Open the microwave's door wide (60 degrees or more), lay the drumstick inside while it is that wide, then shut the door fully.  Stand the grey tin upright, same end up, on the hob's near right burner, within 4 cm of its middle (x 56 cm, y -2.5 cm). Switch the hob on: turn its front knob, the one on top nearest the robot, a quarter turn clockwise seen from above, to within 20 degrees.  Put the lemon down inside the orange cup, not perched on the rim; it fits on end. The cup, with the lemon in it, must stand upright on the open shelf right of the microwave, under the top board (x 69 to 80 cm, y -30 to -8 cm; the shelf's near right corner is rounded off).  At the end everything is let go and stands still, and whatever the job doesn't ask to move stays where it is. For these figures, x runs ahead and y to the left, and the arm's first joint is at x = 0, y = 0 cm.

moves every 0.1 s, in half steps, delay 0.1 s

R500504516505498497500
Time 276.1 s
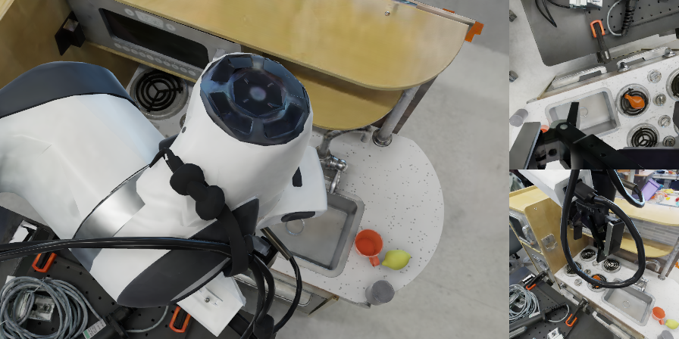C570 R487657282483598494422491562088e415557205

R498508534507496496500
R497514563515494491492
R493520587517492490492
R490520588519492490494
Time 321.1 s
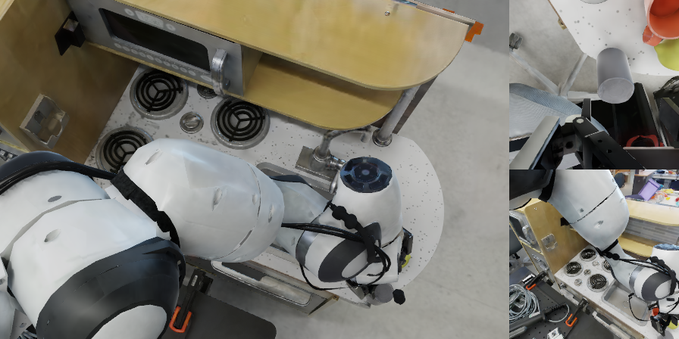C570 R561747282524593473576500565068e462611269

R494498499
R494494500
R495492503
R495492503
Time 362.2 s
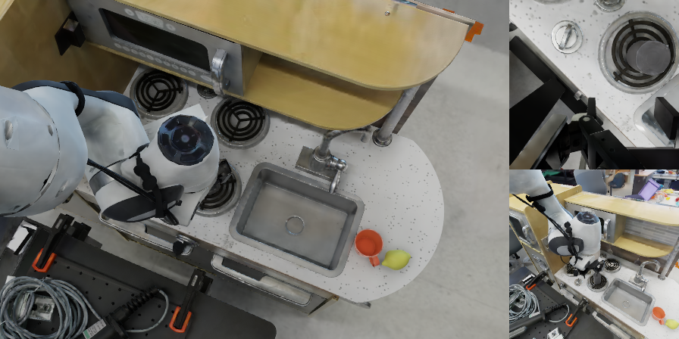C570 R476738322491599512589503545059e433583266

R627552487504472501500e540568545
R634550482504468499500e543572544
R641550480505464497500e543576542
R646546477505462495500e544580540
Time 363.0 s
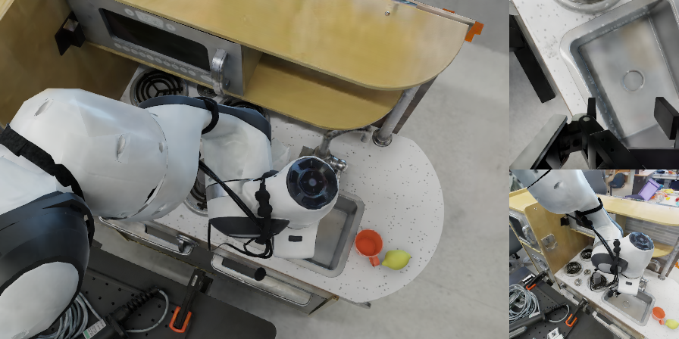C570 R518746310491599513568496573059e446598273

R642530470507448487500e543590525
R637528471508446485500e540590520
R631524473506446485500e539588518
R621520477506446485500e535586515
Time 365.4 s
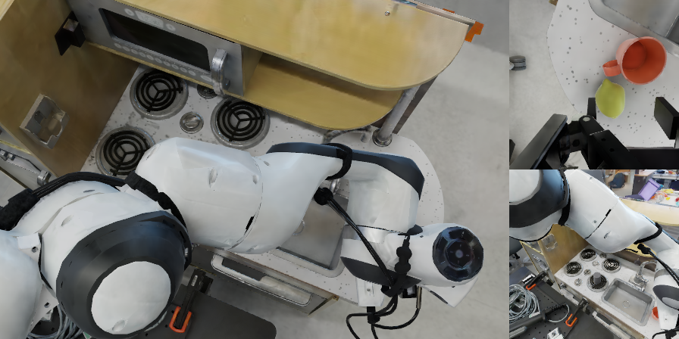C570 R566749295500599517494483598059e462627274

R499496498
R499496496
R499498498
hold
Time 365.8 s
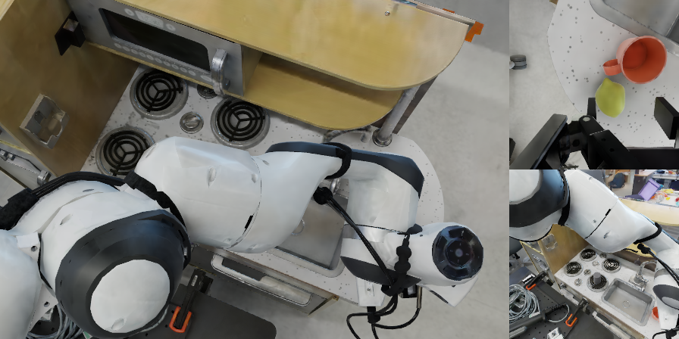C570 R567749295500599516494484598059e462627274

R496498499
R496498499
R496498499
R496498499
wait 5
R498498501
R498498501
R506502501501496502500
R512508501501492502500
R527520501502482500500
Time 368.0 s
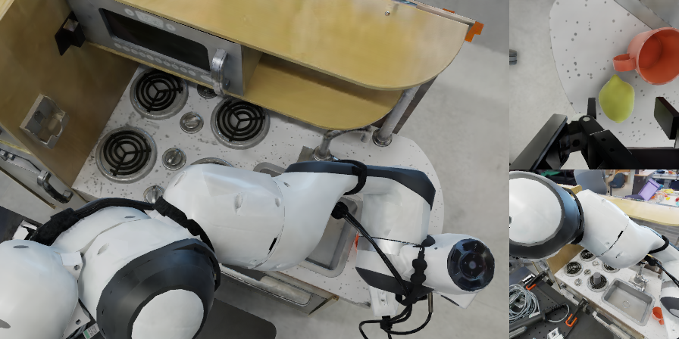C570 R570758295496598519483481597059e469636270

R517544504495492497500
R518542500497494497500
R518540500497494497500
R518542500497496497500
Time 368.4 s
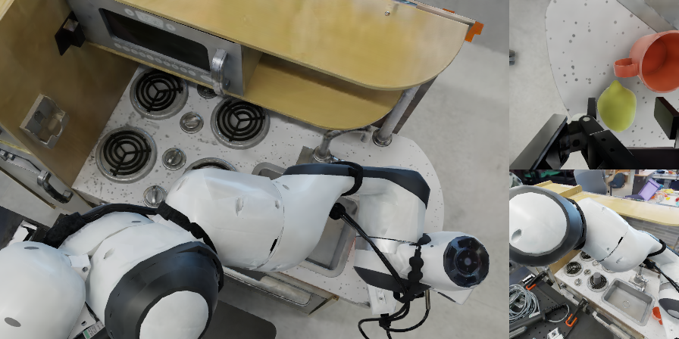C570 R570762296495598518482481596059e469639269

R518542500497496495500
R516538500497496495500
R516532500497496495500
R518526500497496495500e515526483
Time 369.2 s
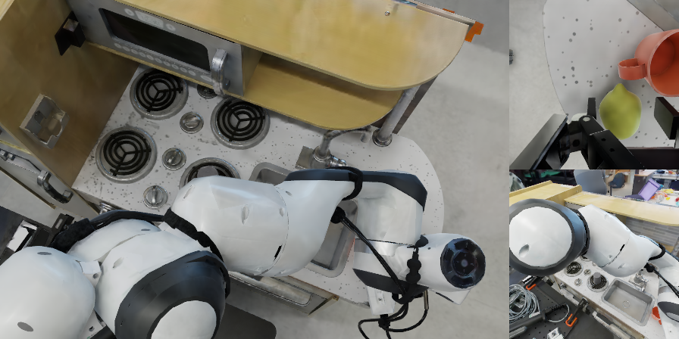C570 R571765296496598518480482596059e471642268

R510514500
R506510501
R501504502
hold
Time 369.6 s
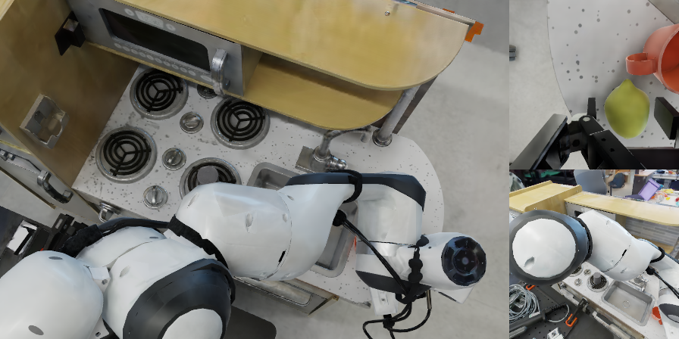C570 R572767296497599517479483596059e472644266

hold
R499496498
R499498498
R499498498
R499498498
R499498498
R499498498
R499498498
R499498498
R499498498
R497498497
R496498499
R496498499
R496498499
R496498499
R496498499500500500460
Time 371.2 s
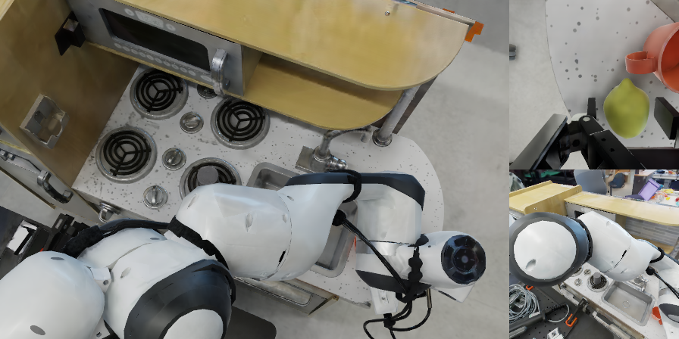C570 R573767296497599517479483596059e472645266

R496498499500500500460
R498498500500500500460
R498496500500500500460
R498496501500500500461
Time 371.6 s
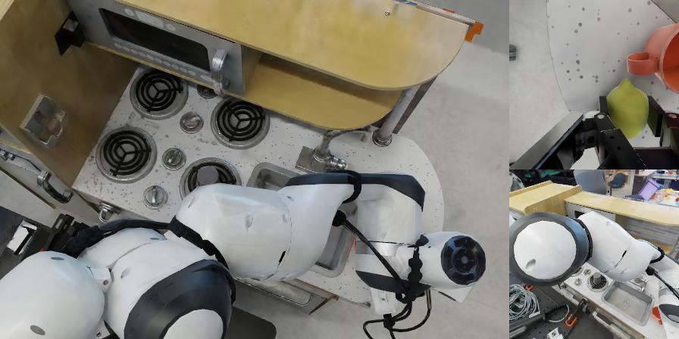C570 R573767296497599516479483596036e472645266

R498498501500500500464
R498498501500500500464
R498498501500500500464
hold
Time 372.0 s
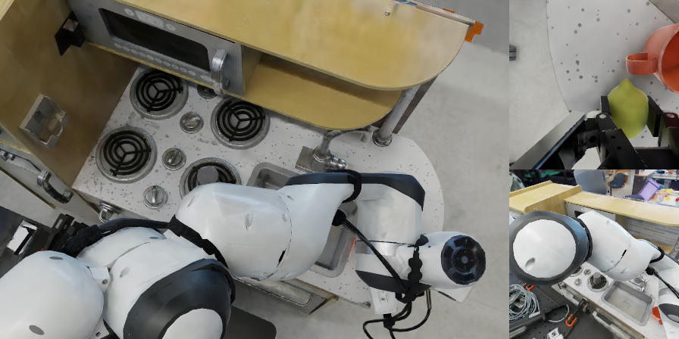C570 R572767296497599516479483596036e472644266

hold
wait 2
R503482497
R503464495
R503424488
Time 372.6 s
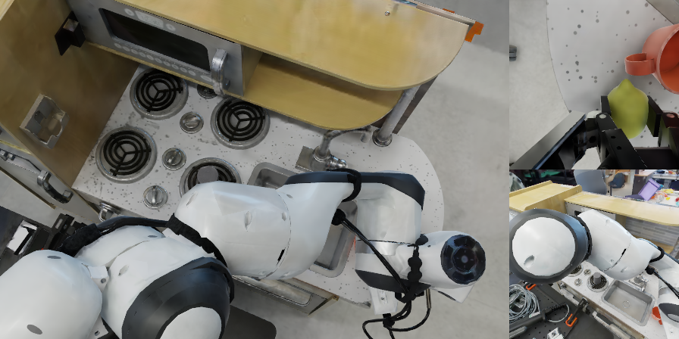C570 R573766296497599516480484597036e471642267

R502392482
R502372468
R501364457
R496390458503496505490
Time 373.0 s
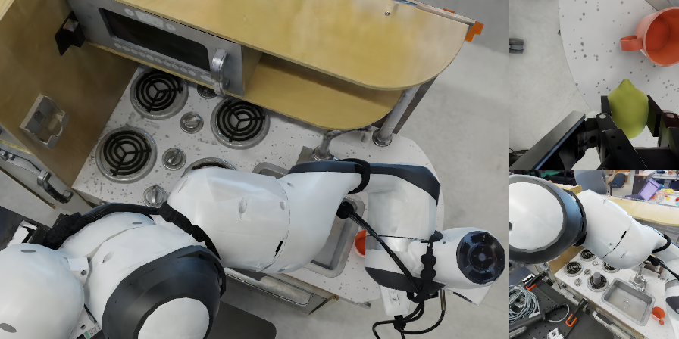C570 R576749293499599516481484597036e470633268

R493416463503496505490
R487456476501496504490
R486484488
R486498497500494502490
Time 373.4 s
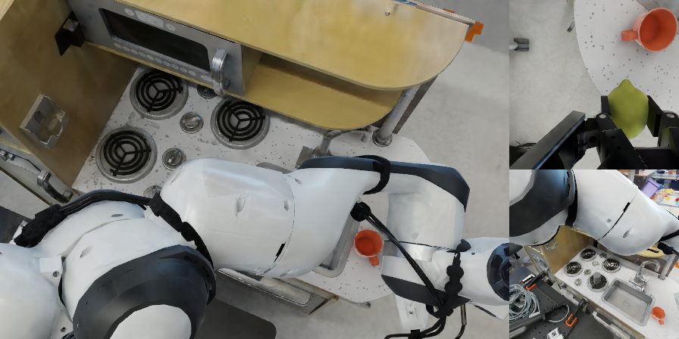C570 R576739288498598517482482597036e469624268

R490504500498494501490
R496502501498494500490
hold
R502498499
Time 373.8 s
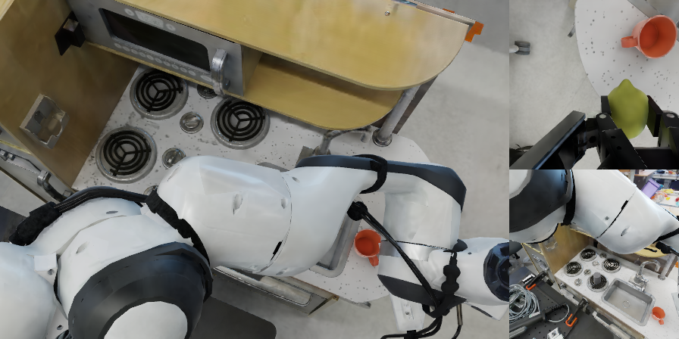C570 R574739288497599517481483597036e468623268

R503498497
R502498499
hold
hold
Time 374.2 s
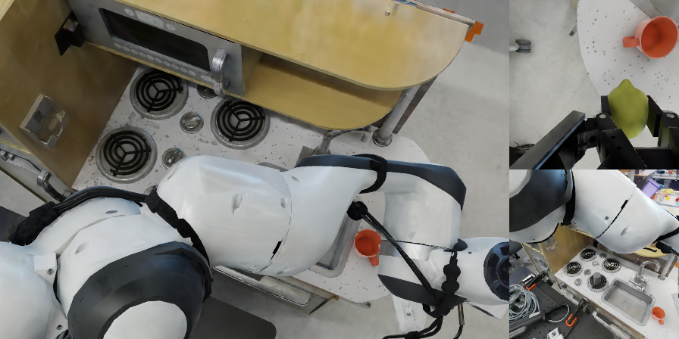C570 R575739288497599516479484596036e468623268

hold
R498502501503504503490e503502497
R486510505508514508490e503502497
R470524511515532516490e505506497
R454536519524552527490e505510497
R443546531532570537490e507514498
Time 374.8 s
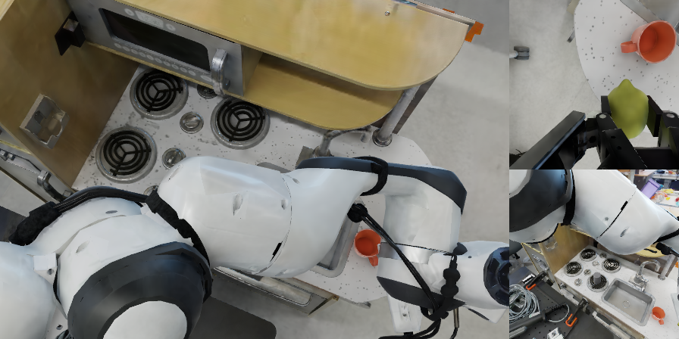C570 R571741288493598521490479597036e468623268

R434550541538584545490e509518496
R434552547540596553490e509524496
R439548553543602560490e512528495
R451540556546606565490e514530495
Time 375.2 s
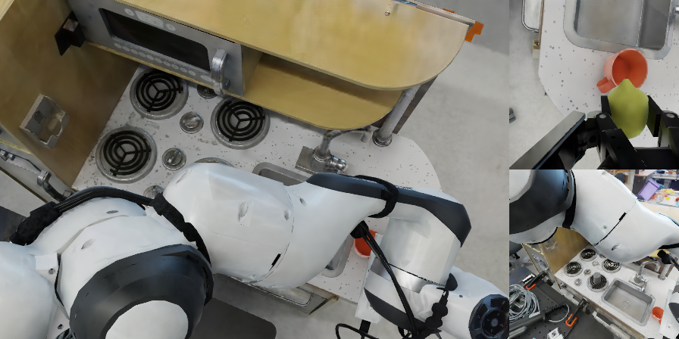C570 R560747294484588544537464586036e468624268

R465528557549608568490e514530493
R481514553550606570490e514530493
R497502547550600570490e512528493
R509490537549592568490e512528493
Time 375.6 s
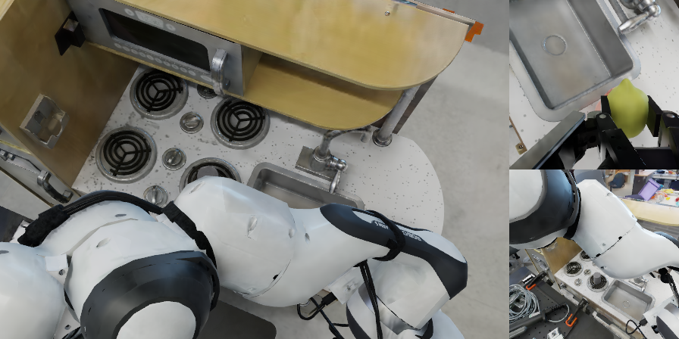C570 R553750302487569571584469545036e469627268

R522484528548584564490e512526493
R529482517546574557490e510524492
R531482510541562550490e510522492
R531486501533548539490e510520492
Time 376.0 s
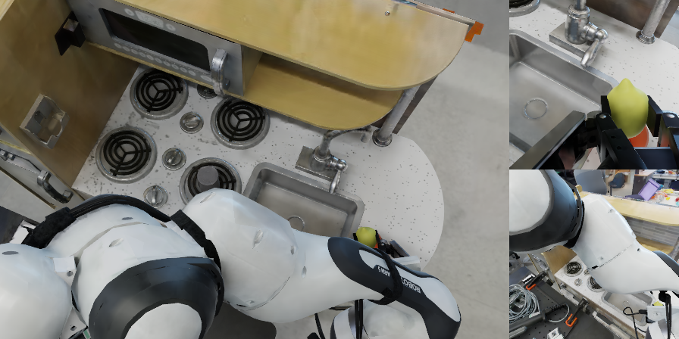C570 R555746306500550587599490505036e470629268

R527490499524534529490e510518494
R523496500516522518490e508516494
R518500500512516511490
R516502502508512508490
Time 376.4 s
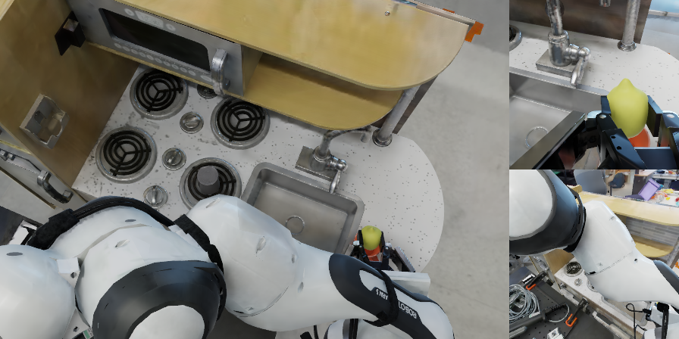C570 R556745306506543590600499494036e470630268

R515504500506510508490
R515504500507508506490
R513506499505506503490
R509508498503504503490
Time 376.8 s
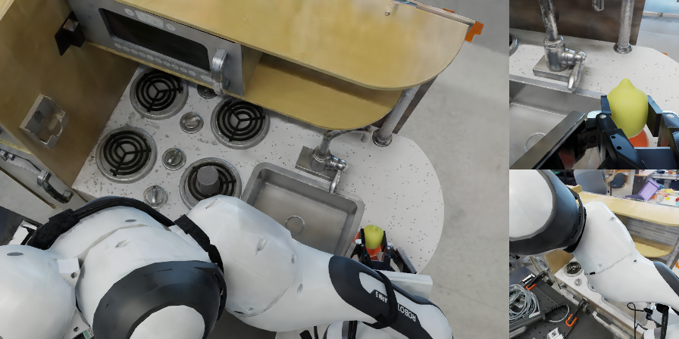C570 R557744306508541591600501490036e470630268

R506506500
R505504503
R505500505
R505500505
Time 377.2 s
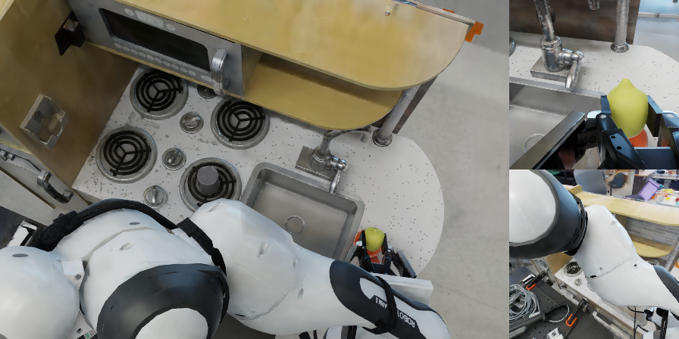C570 R558745306509541591599503489036e471631267

R503500503
hold
hold
hold
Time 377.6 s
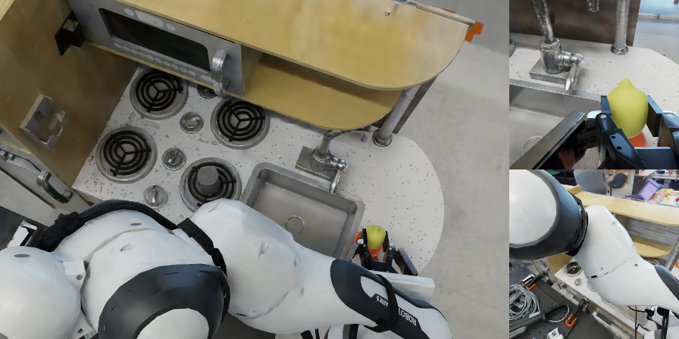C570 R558745306508540591599503490036e471632267

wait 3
R498516500
R498530500
R500540500
R502544500
R504540501
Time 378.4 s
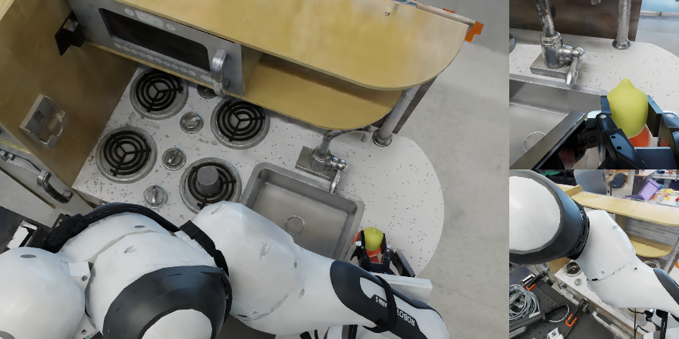C570 R557749306508541591599504490036e471634267

R506532501
R508526502
R508522502
R508520502
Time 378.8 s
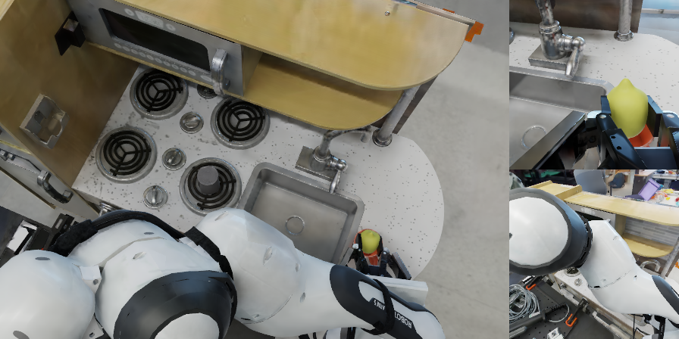C570 R557753306507541591599504490036e472638266

R508520502
R508520502
R508516502
R506510501
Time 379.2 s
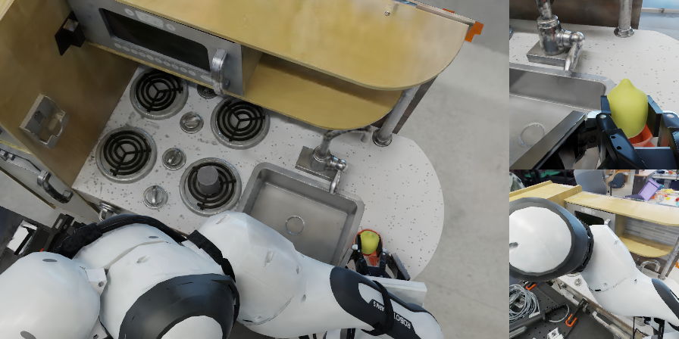C570 R557756306507541591599504490036e473640266

R506506501
R506504501
R506504501
R506504501
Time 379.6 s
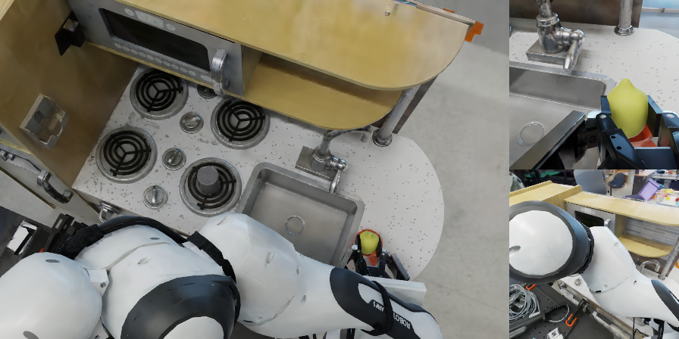C570 R557756306507541591599504490036e473641266

R504502501
hold
hold
hold
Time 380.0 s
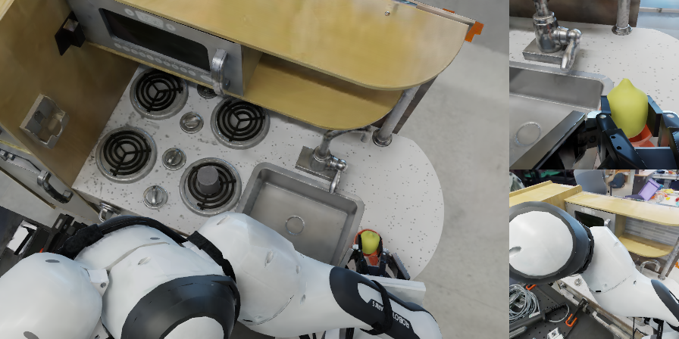C570 R558757306508541591599503490036e473641266

hold
R500498500500500500540
R500498500500500500540
R500498500500500500540
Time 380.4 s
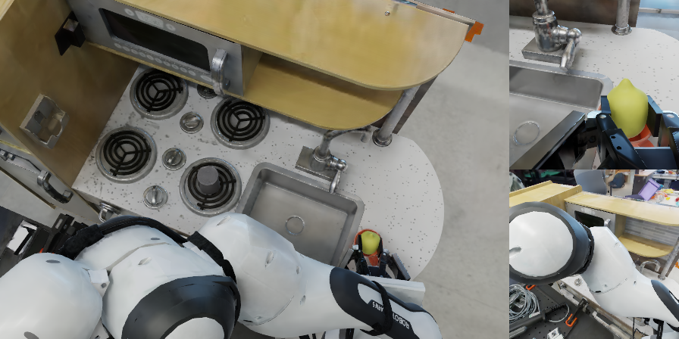C570 R558757306508541591599502490044e473641265

R500498500500500500540
R500498500500500500531
R500498500500500500523
R500498500500500500514
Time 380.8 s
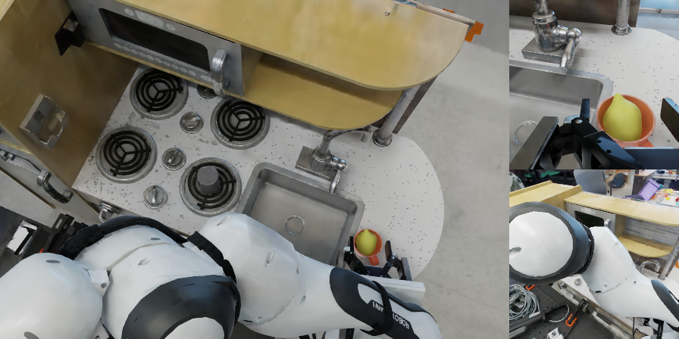C570 R558757306508541591599502490078e473641265

R500498500500500500506
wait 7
R500512500498502500500
R500522500
R500530502494502499500
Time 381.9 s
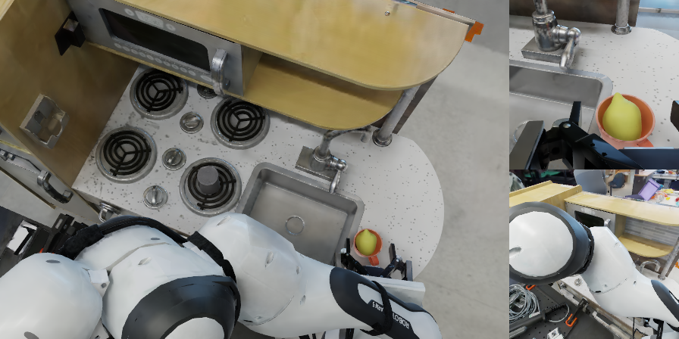C570 R558757306509541591599502489084e473641266

R500528502
R501530502
R500530500496502499500
R500534500e503516495
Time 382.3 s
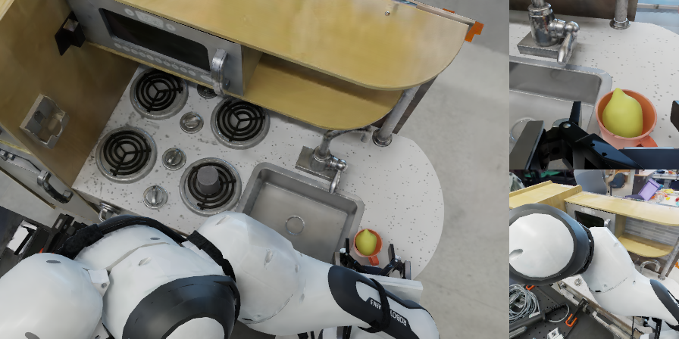C570 R558759306510543590599502488084e473641266

R500536500494502499500e503516495
R500536500
R500528500
R499522498
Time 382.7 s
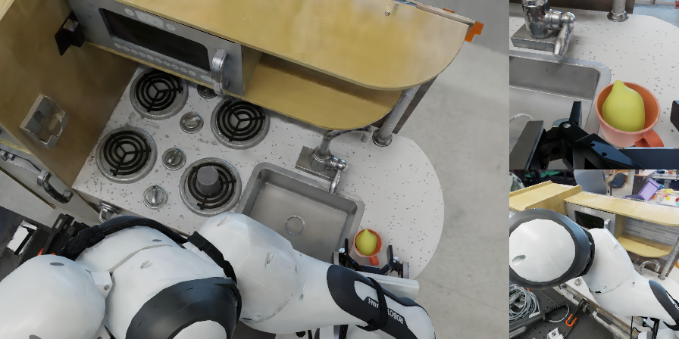C570 R558762306512544589599501486084e473642265

R499518498
R499516498
R499516498
R499516498
R497514497
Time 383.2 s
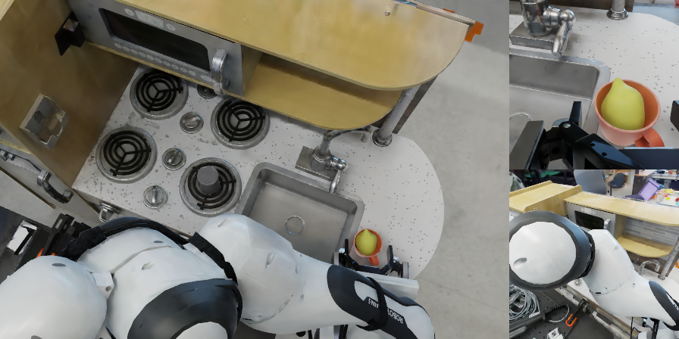C570 R558763306512545589599500486084e473643265

R498512500
R498506500
hold
hold
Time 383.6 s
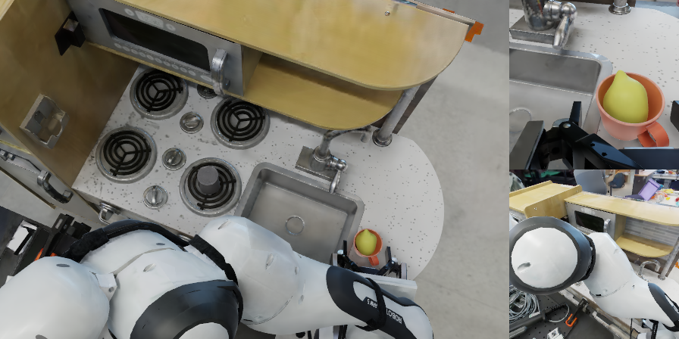C570 R558765306511545589599501487084e473644265

hold
hold
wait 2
R500498500500500500460
R500498500500500500460
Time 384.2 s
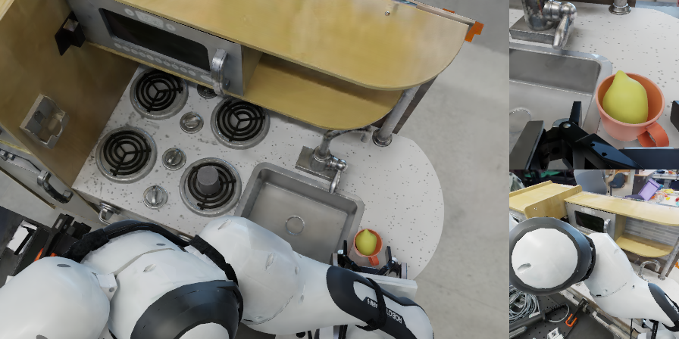C570 R558765306511545589599500487081e473644265

R500498500500500500460
R500498500500500500460
R500498500500500500460
R500498500500500500460
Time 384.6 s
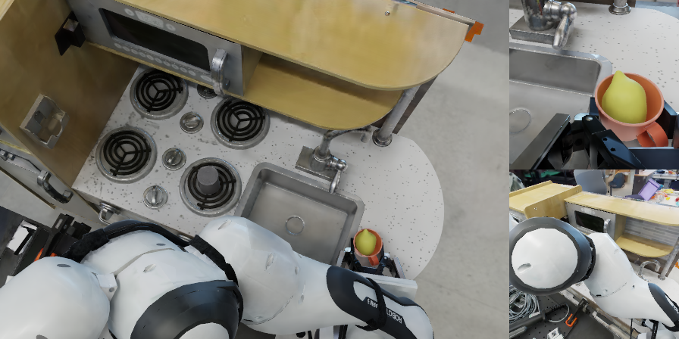C570 R558765306511545589599500487055e473644265

R500498500500500500460
R500498500500500500460
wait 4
R498480500
R498462500
R492424506
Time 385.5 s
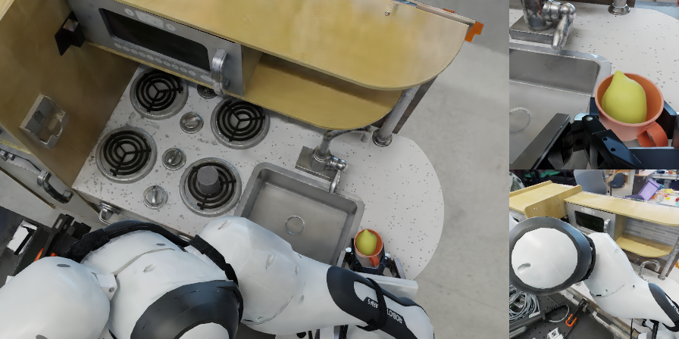C570 R559764306512545589599500487055e473642265

R481392512
R456368526
R436358540
R419356550499502506490
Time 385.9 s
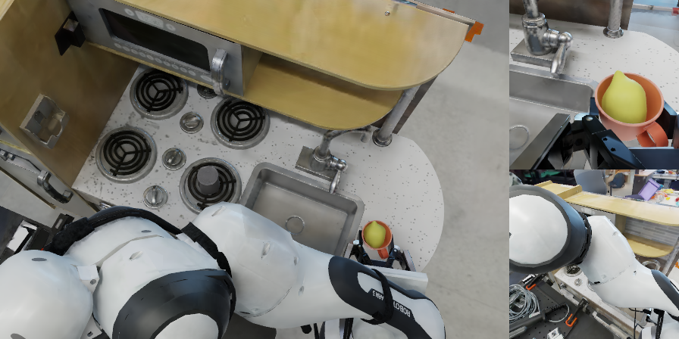C570 R560749310512544589599497488055e469632268

R408360553498504508490
R405366550498506508490
R406368546496506509490
R407370543496508509490
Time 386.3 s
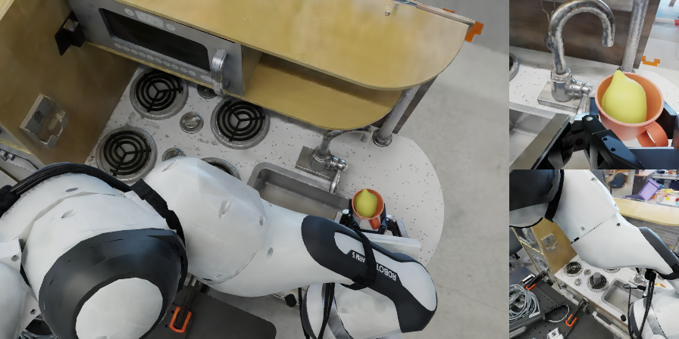C570 R550729320513544589599497488055e458614273

R409368541498510508490
R407368543498512508490
R403370542500514508490
R405380548500514508490
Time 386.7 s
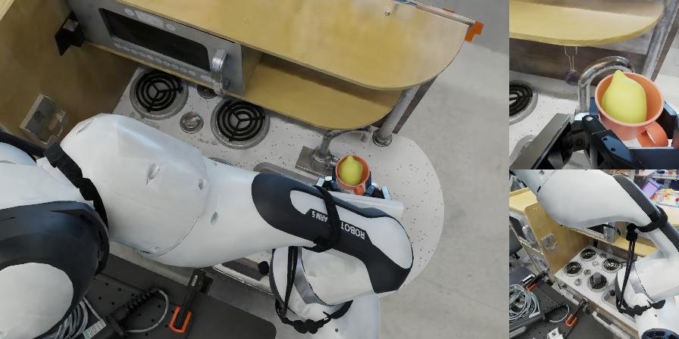C570 R540711329516545588599496484055e445597272

R410386556500516508490
R434418566500514508490
R458446576502512507490
R480472555502510507490
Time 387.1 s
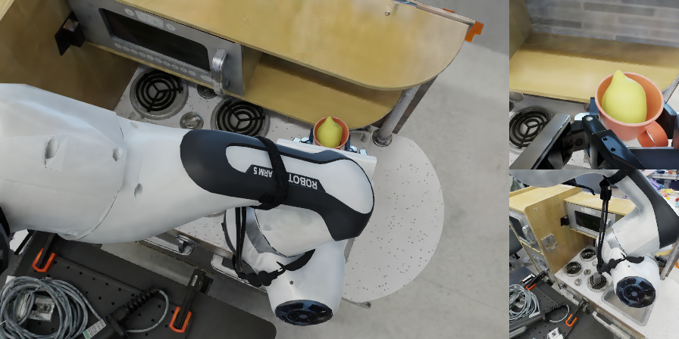C570 R530697340520545587598497479055e435586269

R500498556503508505490
R515510557501508504490
R519514554501506504490
R519522556499506504490
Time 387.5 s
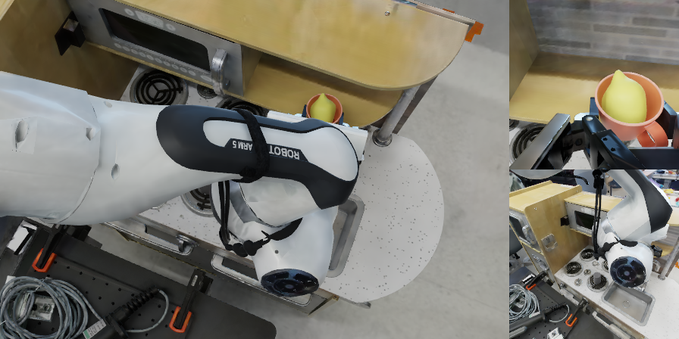C570 R529695347521545587598498478055e432586270

R520526550499504504490
R519526546501506504490
R521524540501506504490
R520522534501506504490
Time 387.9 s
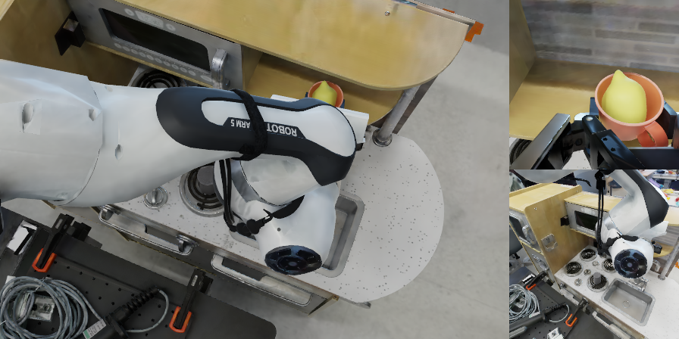C570 R530697353520545587598498478055e433589273

R518522527501506504490
R516524520501506502490
R512526517
R511528515
